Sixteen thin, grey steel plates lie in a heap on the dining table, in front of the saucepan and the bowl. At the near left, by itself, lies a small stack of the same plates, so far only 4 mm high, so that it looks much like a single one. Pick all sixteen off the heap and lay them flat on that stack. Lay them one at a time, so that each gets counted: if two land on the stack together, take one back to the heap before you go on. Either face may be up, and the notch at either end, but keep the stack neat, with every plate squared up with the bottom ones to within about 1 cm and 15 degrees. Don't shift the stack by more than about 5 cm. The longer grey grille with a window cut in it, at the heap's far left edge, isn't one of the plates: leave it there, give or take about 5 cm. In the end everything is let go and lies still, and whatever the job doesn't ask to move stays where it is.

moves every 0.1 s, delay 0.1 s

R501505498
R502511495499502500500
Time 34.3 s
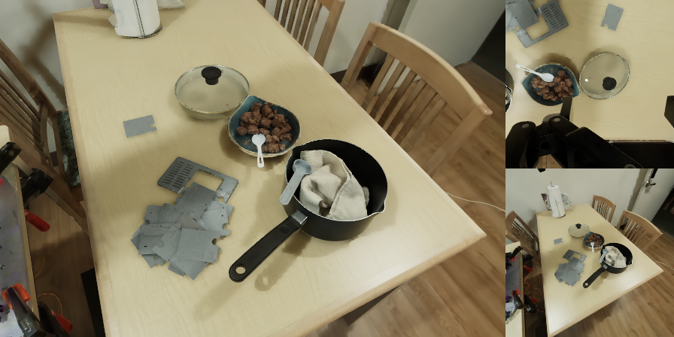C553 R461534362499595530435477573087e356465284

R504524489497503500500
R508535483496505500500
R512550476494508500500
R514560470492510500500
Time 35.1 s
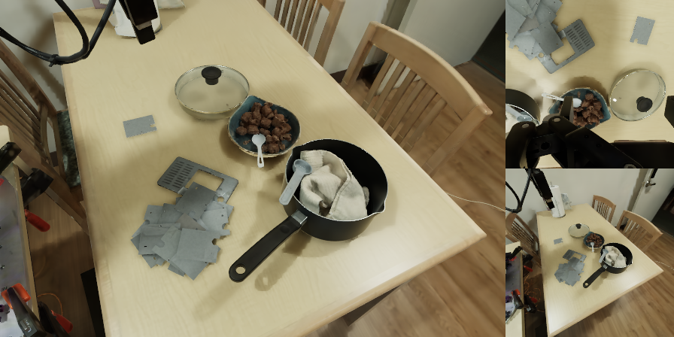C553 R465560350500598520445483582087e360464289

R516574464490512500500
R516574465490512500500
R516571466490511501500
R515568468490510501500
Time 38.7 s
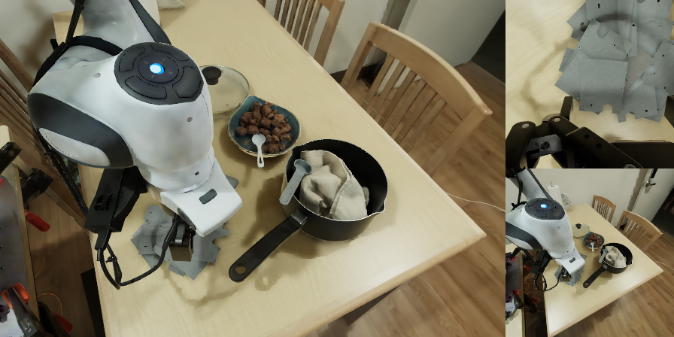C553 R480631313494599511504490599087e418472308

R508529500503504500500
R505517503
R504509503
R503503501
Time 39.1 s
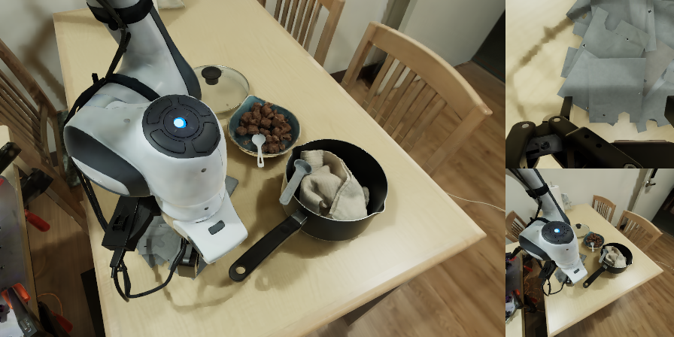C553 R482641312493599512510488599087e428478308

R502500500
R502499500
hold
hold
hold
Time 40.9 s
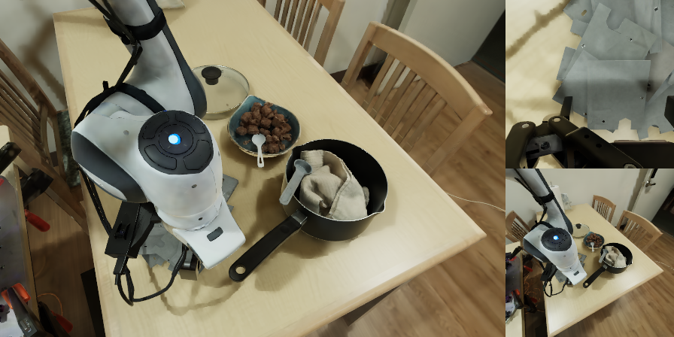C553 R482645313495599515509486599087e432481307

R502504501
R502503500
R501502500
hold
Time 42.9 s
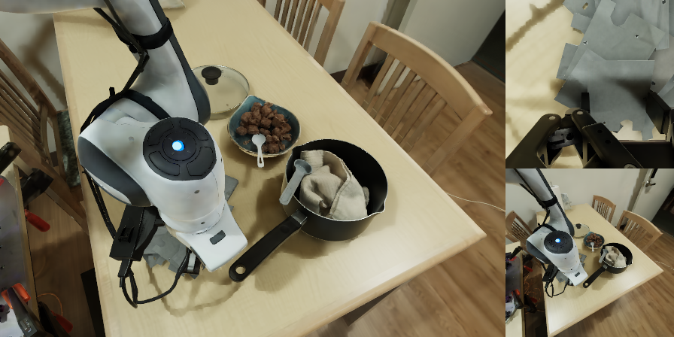C553 R483647313495599515509486599058e434483307

R497500502500500501487
R497500502
R497500502
R497499502
R497499501
R497499501
R497499500
R497499500
R498493499
R498486498
R496471503500499500490
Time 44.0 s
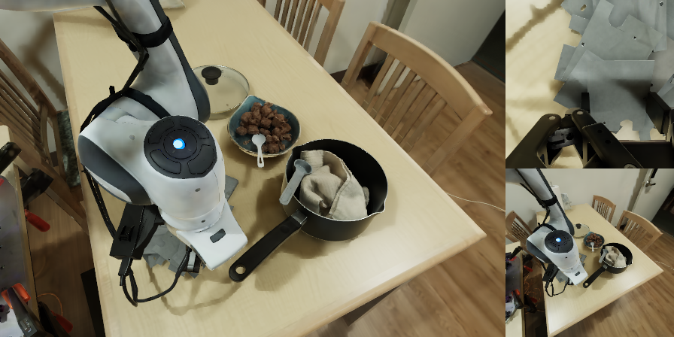C553 R482646313494599515508486599058e433482308

R495456507499497499490
R485451527498493497490
R474451545497490496490
R463462563496488496490
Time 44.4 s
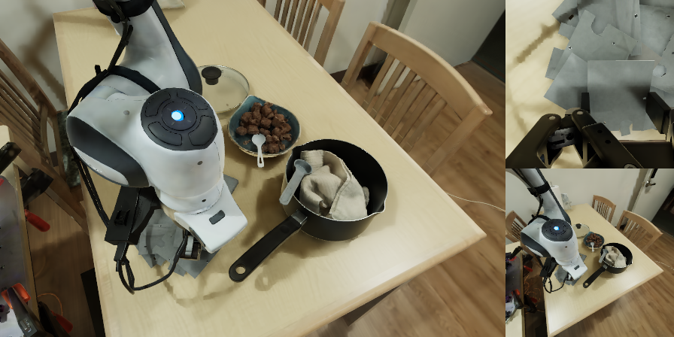C553 R481639318493599514504486599058e426477311

R456473572495487496490
R456483574495487495490
R459489573496487494490
R462493573496487493490
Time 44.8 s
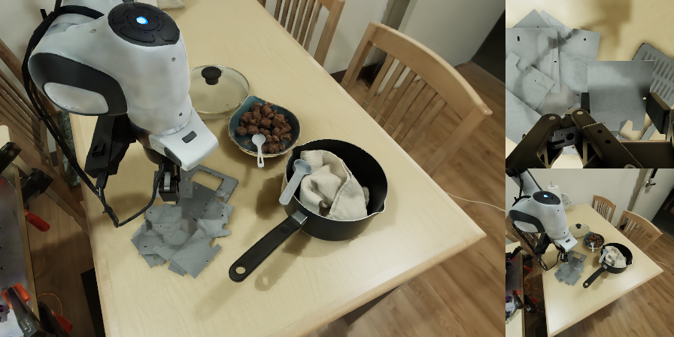C553 R466632342492599509490490599058e414471319

R465494574496487493490
R467494576497488492490
R468494578498488492490
R472495575498488493490
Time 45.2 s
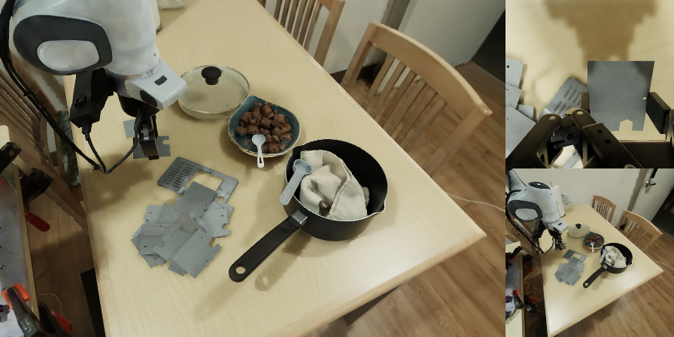C553 R451631365494600503475495597058e406471327

R476496574498489494490
R484498564499491495490
R489500555499493496490
R497503540499496497490
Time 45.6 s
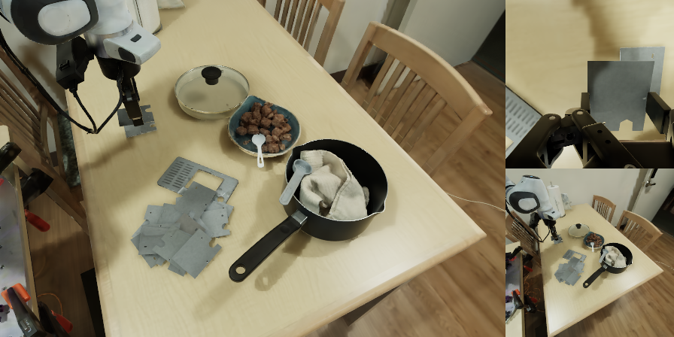C553 R439629386498600501463498593058e400471334

R502503530499498498490
R507504520
R509503514
R511502509
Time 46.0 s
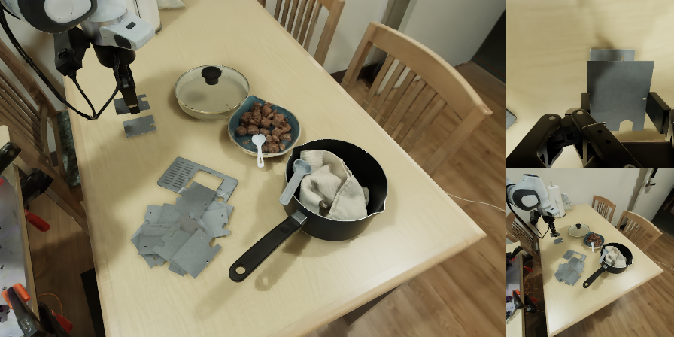C553 R436630394499600501460499592058e398472338

R510501507
R510501507
R509501507
R509501507
R509501507
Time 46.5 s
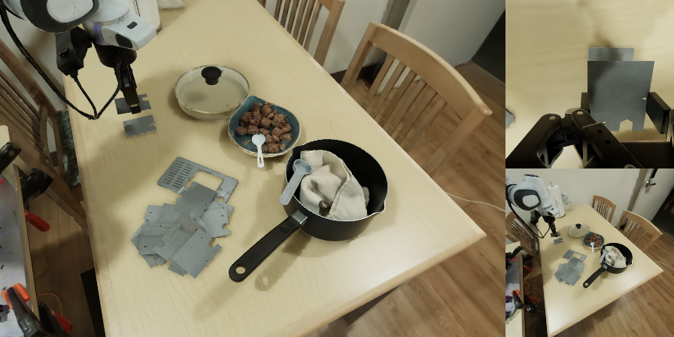C553 R436630395499600501460499592058e399473339

R508501506
R506501504
R503501502
hold
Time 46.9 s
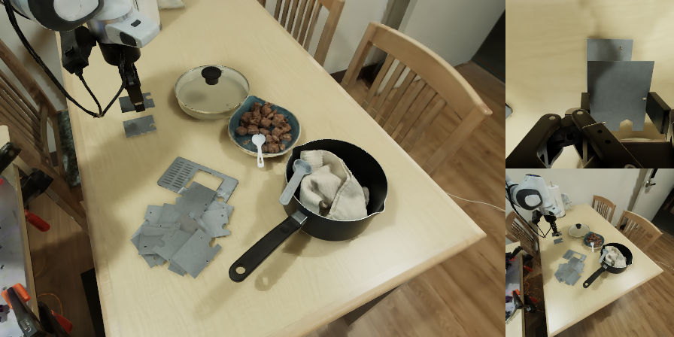C553 R438630396500600501460500592058e399473339

hold
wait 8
R497506498
R495513497
R493526497
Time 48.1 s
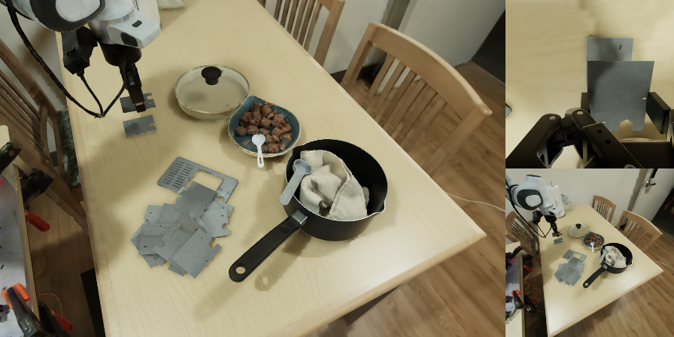C553 R438631396500600500460500592058e400474340

R491538497
R492543499
R494544501501502499490
R497535503
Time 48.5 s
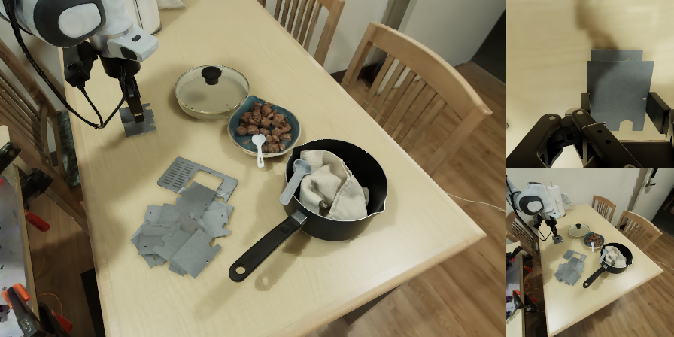C553 R436639394500600498460501592058e402478345

R500527506502502499490
R501517509503501499490
R501511509503501499490
R501507508503501500490
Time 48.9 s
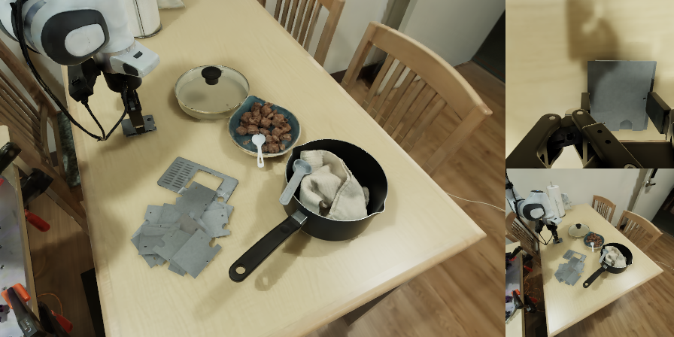C553 R435646393500600497460502592058e404482350

R501505507503501500490
R501504507503502500490
R500504506503501500490
R500504505
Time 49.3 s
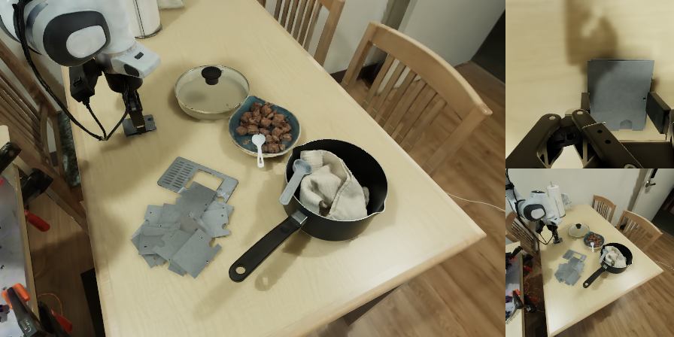C553 R436646394500600499461501592058e405483350

R500504503
R501503501
hold
hold
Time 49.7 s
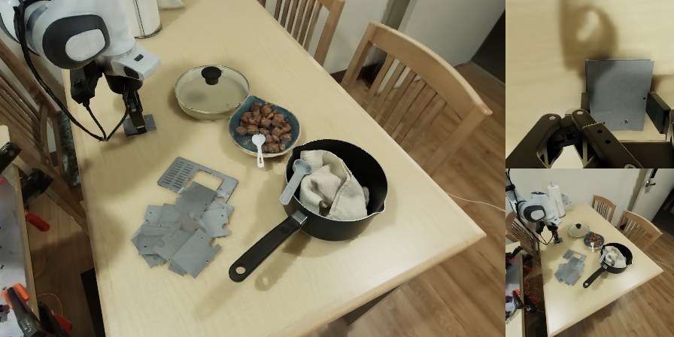C553 R435647395500600500462500592058e406484351

hold
hold
hold
hold
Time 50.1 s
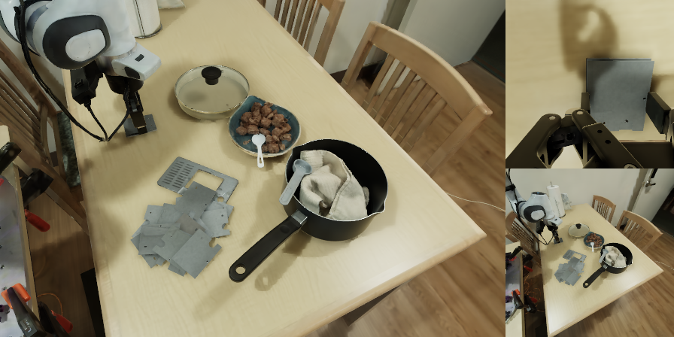C553 R436647395500600500461500592058e406484351

R500501499
R501502499
R501503499500500500530
R501503499500501500530
R501500499500501500529
R501496499500500500527
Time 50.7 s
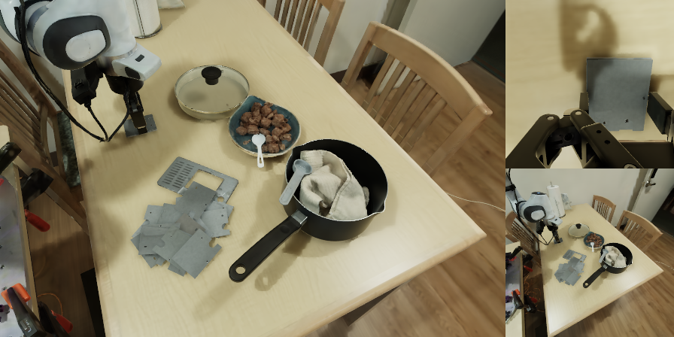C553 R436648395500600501461499592064e406484351

R502483497500498500518
R503470494500496499510
R514460477500490499500
R524453459499485500500
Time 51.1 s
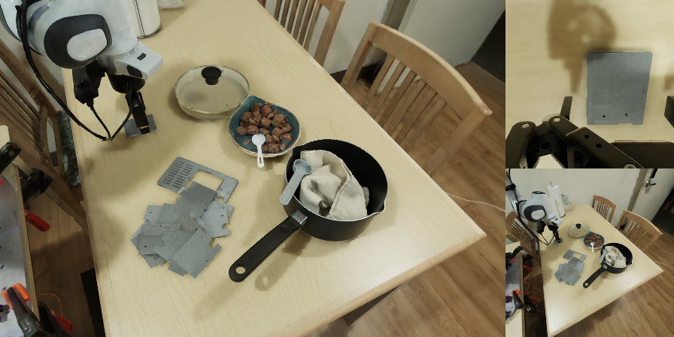C553 R438646396501600502459499591087e406483349

R534458436499480500500
R540464423498477500500
R540475418498476500500
R537483419499475501500
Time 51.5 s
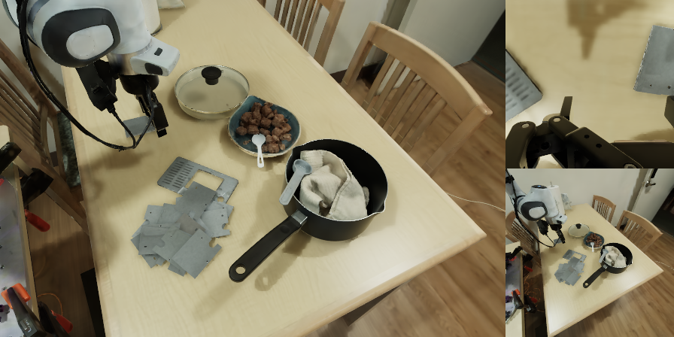C553 R451637382502600503443499582087e410477338

R535488423499474501500
R536491427500473501500
R535496431500474500500
R534500436500475500500
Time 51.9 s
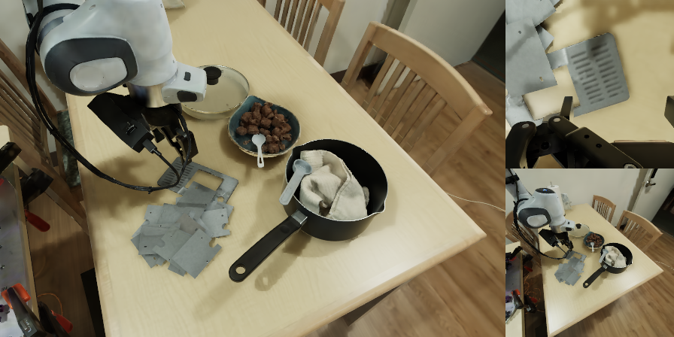C553 R466636358501600504425498566087e417475325

R528508447500478500500
R524517458500480500500
R516523475500486500500
R510527488500491500500
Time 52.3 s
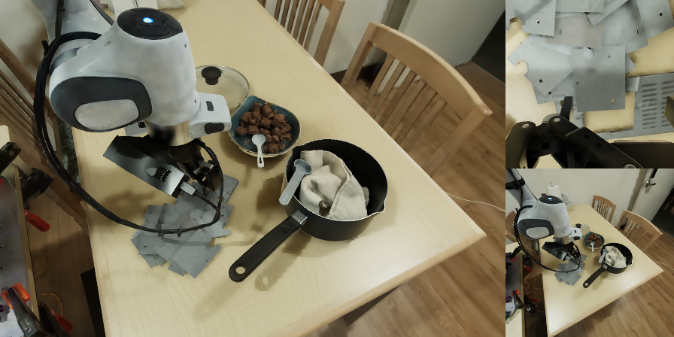C553 R476637340501600505413498549087e423476315

R504524498500495500500
R501519503499497500500
R501512503
R501507502
